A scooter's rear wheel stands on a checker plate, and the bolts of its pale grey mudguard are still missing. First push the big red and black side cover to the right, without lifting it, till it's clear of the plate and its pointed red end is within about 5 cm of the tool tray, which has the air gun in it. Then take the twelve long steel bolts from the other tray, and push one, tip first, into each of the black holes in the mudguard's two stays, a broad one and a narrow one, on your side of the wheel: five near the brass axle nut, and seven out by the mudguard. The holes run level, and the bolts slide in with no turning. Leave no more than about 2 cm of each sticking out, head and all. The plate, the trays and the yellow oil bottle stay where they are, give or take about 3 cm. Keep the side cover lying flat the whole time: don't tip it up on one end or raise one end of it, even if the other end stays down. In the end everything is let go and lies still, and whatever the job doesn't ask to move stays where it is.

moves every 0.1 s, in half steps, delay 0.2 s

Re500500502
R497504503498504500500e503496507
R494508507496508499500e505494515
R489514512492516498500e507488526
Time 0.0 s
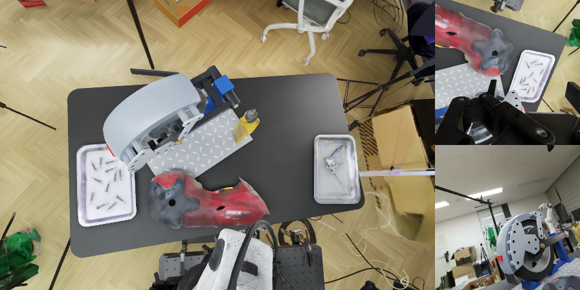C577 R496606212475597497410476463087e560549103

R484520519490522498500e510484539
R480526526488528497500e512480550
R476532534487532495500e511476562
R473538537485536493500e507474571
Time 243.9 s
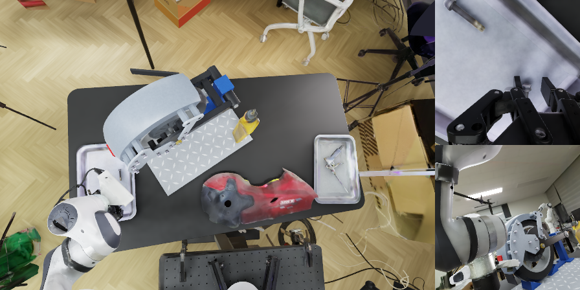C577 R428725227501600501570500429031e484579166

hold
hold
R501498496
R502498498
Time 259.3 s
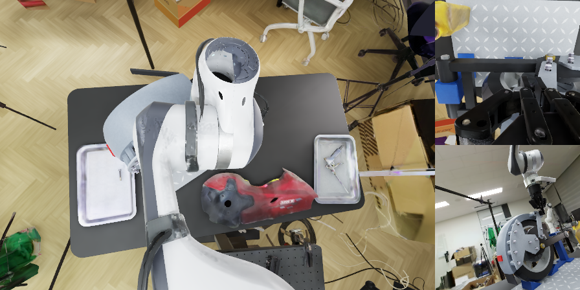C577 R506645291496600506417500444013e524551172

R505500495500500500513
R506500491500500500506
R519502469
R531502450
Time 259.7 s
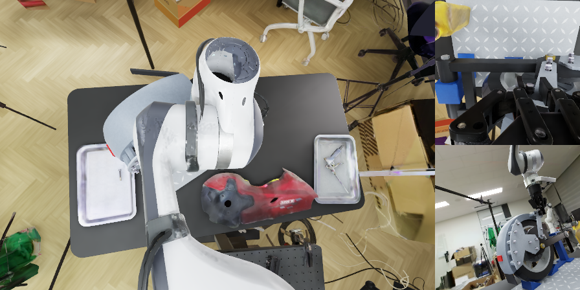C577 R506645291496600506417500444026e524550171

R537508422
R533510403502498500500
R509520391502490502500
R485530388499482504500
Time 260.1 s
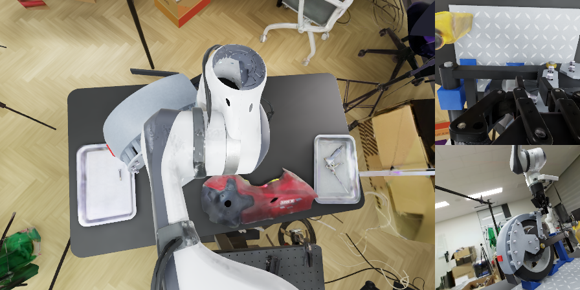C577 R510646287498600505418501443026e527548169

R466540394497470503500
R456546402498460502500
R452548412498452498500
R452548418497446497500
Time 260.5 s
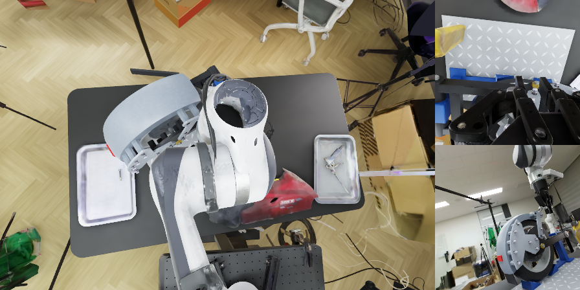C577 R510648275497600503422500437026e536544162

R455546423497444495500
R458544428499444496500
R460542428499444496500
R458542428499442496500
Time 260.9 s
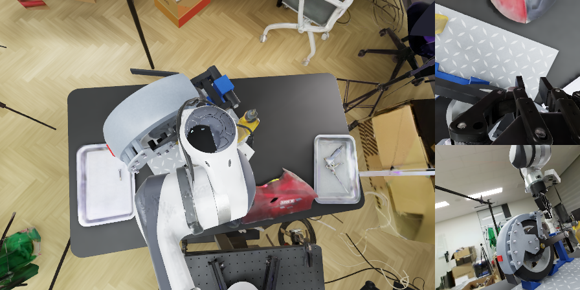C577 R502656263499600498443498418026e538543160

R459542426499442496500
R458542428499442496500
R460542428501442494500
R460542428501442494500
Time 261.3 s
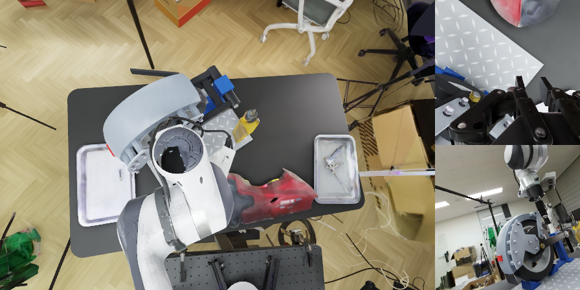C577 R496661254503600495464497407026e537543159

R460544428501442494500
R458544429501444494500
R457544433503444495500
R459544436503442495500
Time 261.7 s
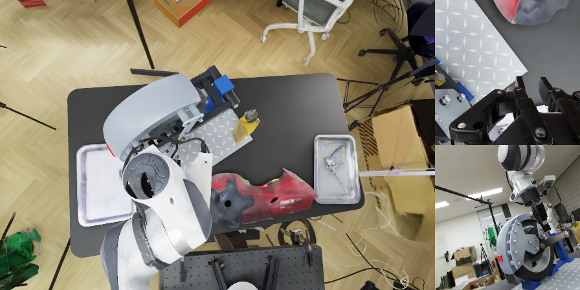C577 R489667244508600495495495400026e535543158

R457548442504442493500
R455550445504442493500
R451554452506442491500
R450556456506442491500
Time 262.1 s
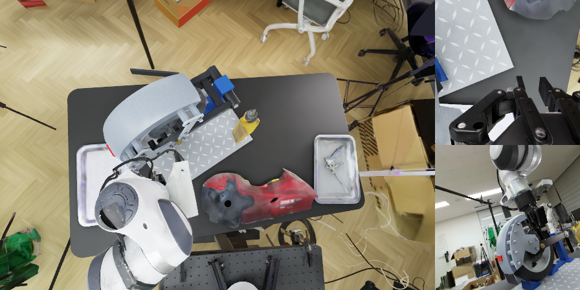C577 R482672235512599497520495402026e533543156

R448558464506442489500
R445558470508442490500
R443558477508442492500
R440558485508442492500
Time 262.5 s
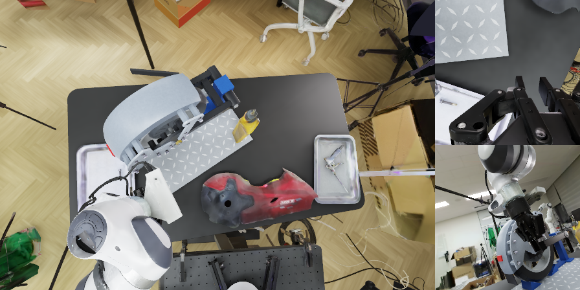C577 R473679227516599502549494413026e526545155

R435556496510442492523
R433552508510442492523
R428550519510442492521
R427550525512442490512
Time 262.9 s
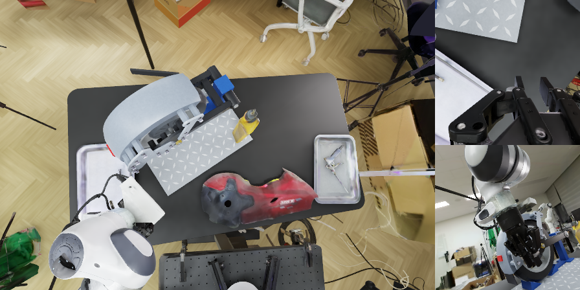C577 R464687224517598509571494430032e517548155

R427548535512442492500
R428548542512442492500
R428546548512442492500
R431544555511442494500
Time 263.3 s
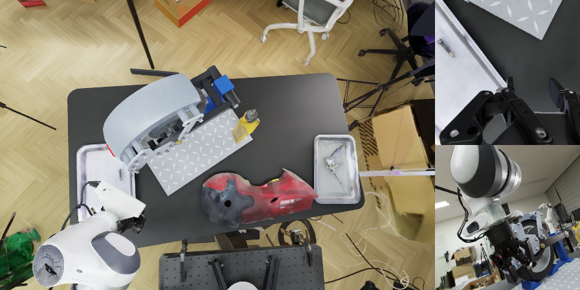C577 R455693225517597516586493449049e508552155

R432540561513442495500
R435538564513442497500
R435536566513442497500
R434534568511442498500
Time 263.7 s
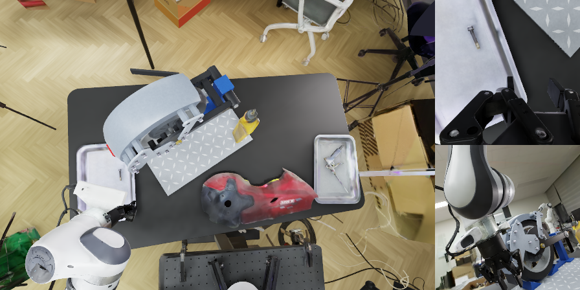C577 R444699233513596526597492478049e499559158

R438532566509452498500
R444528561508462500500
R450524553506472499500
R461518539506478501500
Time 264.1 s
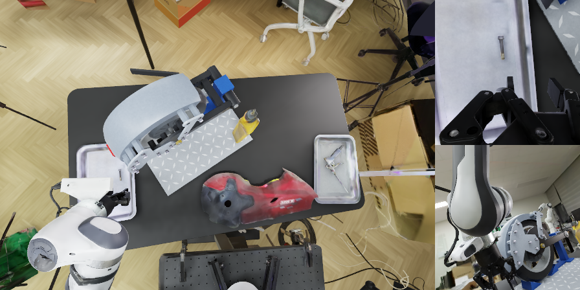C577 R436703242507594532600491503049e494565162

R467518530504484501500
R475518523504488501500
R477520520504492501500
R480520518504494501500
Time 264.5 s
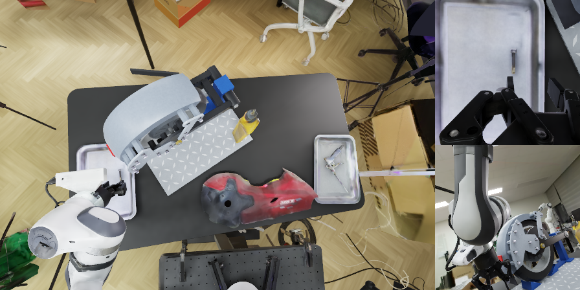C577 R432706248505594534599491511049e491570166

R480518516504494501500
R480518516504494501500
R482518517504494501500
R483516513502494500500
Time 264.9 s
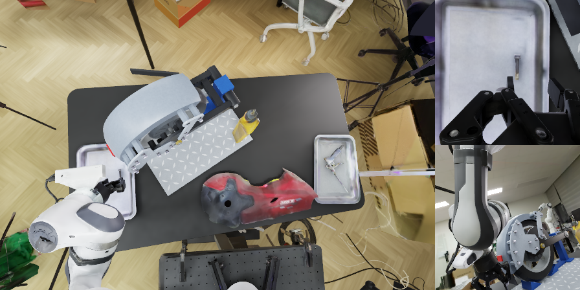C577 R430707250505594534599491512049e490572168

R486512509502494502500e499512514
R489508504502494502500
R491504502502494500500
R492502500502494500500
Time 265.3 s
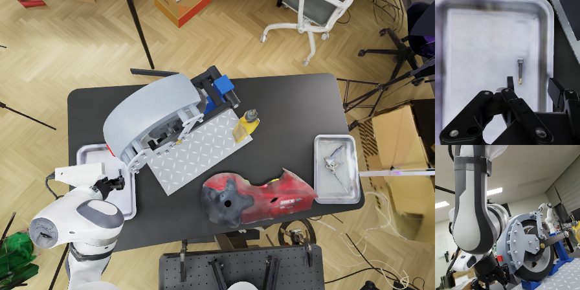C577 R429709252504594534599491512049e489574169

R492502498502494500500
R492504498
R496504501
R498502502
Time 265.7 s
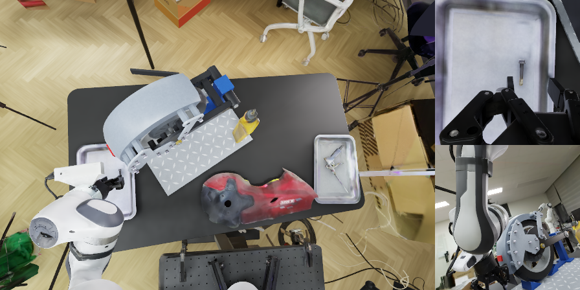C577 R428709252504594535599491514049e489574170

hold
hold
hold
hold
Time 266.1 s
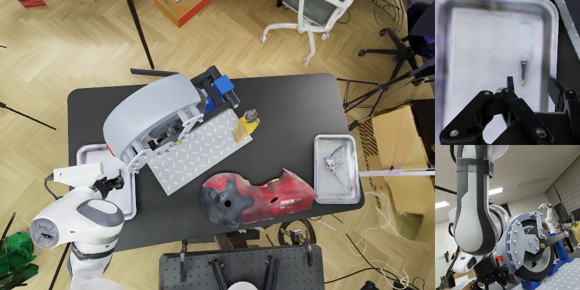C577 R428710252503594535598491515049e489575170

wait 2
R501516515500504500482
R500530529500506500482
R500546539500504500485
R498554538500504500494
R495550532
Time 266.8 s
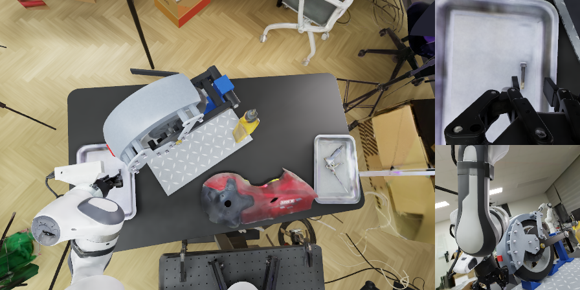C577 R428711253503593535598491515037e489576171

R494544527
R491534523
R492526519
R493520515
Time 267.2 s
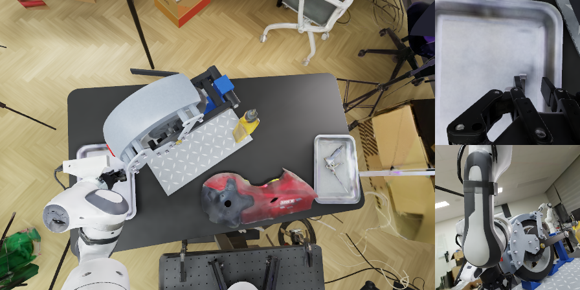C577 R429718259504593536599490514031e486582175

R494514511
R494514507
R495516503
R496514501
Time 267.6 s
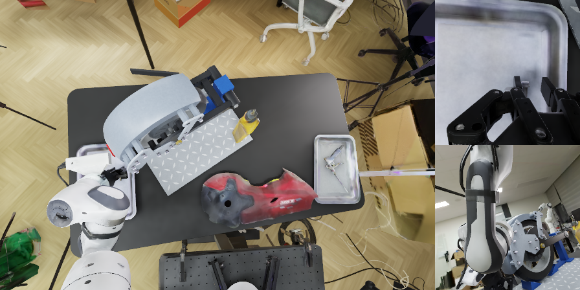C577 R429721261505593536599490513031e485586177

R496514499
R496510499
R496508499
R496506499
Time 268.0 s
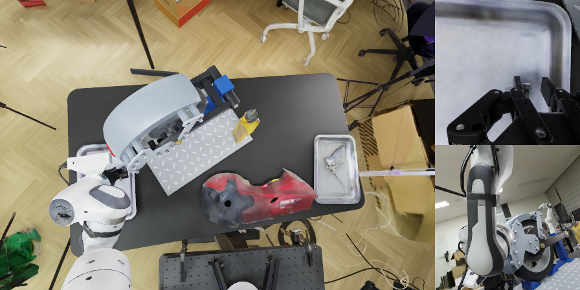C577 R428723262504593536599490514031e485587177

R496504499
R496504499
R496502499
hold
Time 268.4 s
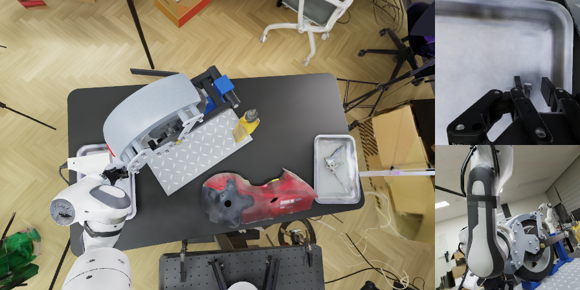C577 R428724262504593536599490514031e485588178

hold
hold
hold
hold
hold
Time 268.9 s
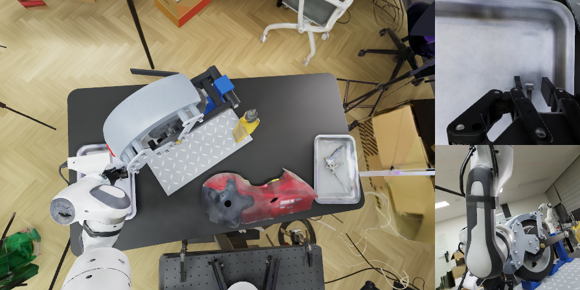C577 R428724262504593535599491513031e485588178

hold
hold
R500500500500500500468
R500500500502500500468
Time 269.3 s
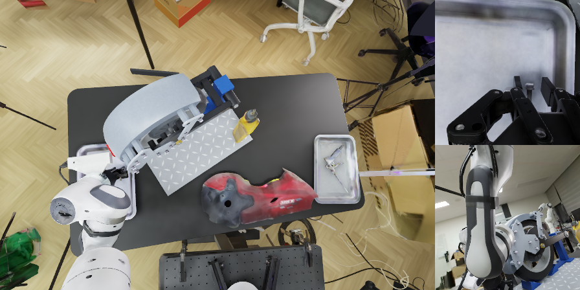C577 R428724261504594535599491513031e484588178

R500500500502500500471
R502500498500500500480
R502500498500500500488
R502500498500500500488
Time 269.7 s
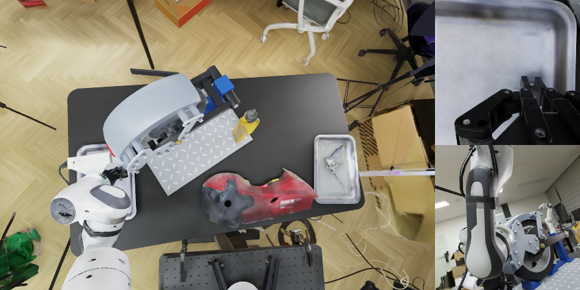C577 R428724262504594535599491513012e484588178

R502500498500500500488
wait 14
R503472488
R503446478
R510424465500510500490
R516404454500518500490
R530402447498534500490
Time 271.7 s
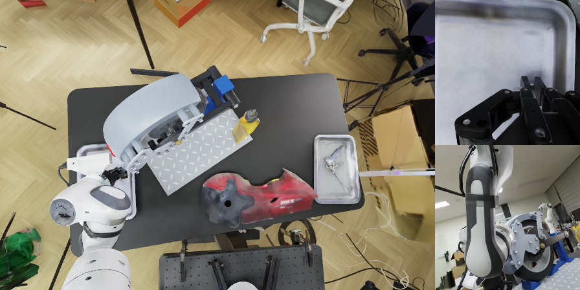C577 R427723261503593535599492514012e485586177

R542406440496546499490
R550416437496554499490
R554424438496558499490
R558428441496560499490
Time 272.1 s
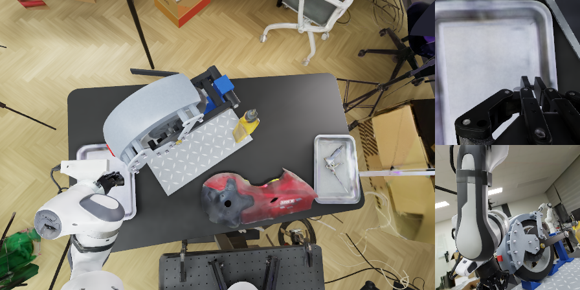C577 R430712255507593535600493500012e487577170

R559430443498560500490
R559430447498560502490
R558428449498560502490e551438472
R560428452498560502490e554438477
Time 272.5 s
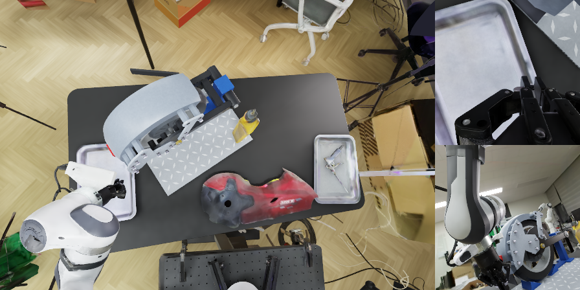C577 R437704247516594531596493473012e490570164

R561426456498558502490
R562424460500558502490
R562422460500558502490
R561422462500560502490
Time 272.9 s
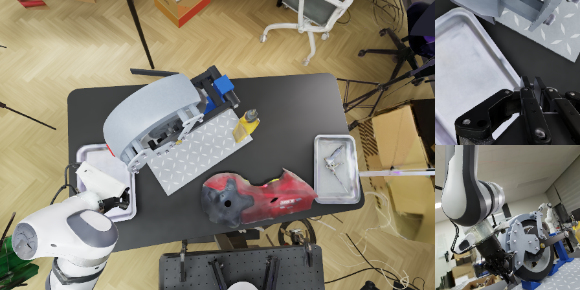C577 R445696242523594525585494447012e496563161

R561424464499560504490
R562424468499560504490
R563424473499560504490
R564424477500558502490
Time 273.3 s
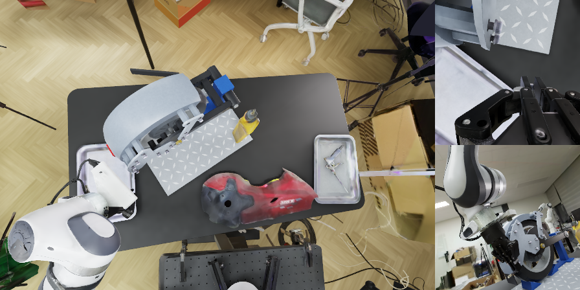C577 R453688238527594518567495426012e502557158

R562424479500558502490
R561426483500558502490
R562428487499560504490
R561428493501560504490
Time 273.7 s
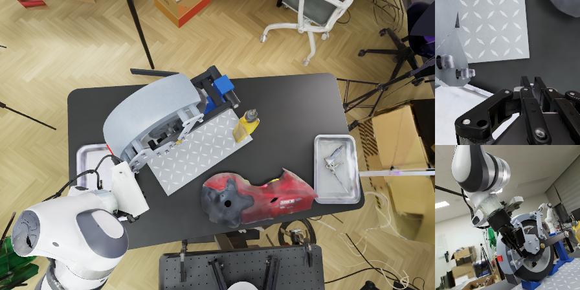C577 R461680237530595511547495412012e509552157

R562428497502560502490
R561428501502560502490
R561430503502558502490
R559432509502558502490
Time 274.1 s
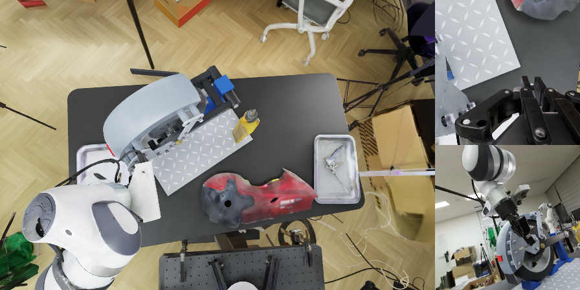C577 R472672237531595502517497402012e517548157

R561434513500560502490
R561434519500560502490
R560434525502560502490
R557432531502560500490
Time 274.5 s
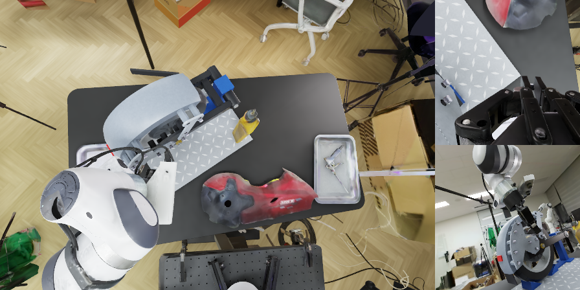C577 R481665239529595495490498401012e524546157

R554430534502560500490
R551430538502560500490
R550432542502560498490
R550434544502560498490
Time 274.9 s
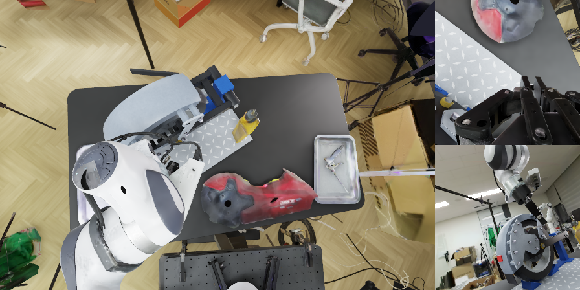C577 R490659243525596488463498407012e529545159

R551434546502560498490
R551436548501558496490
R553434550501558496490
R553436559501552496490
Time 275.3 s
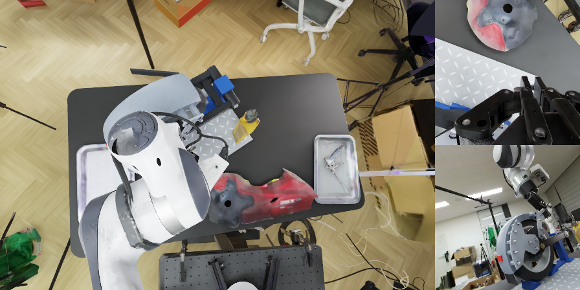C577 R498653249520596482438498421012e531544160

R553436565501546494490
R543444577500532492490
R529450584500520492490
R514462568498512491490
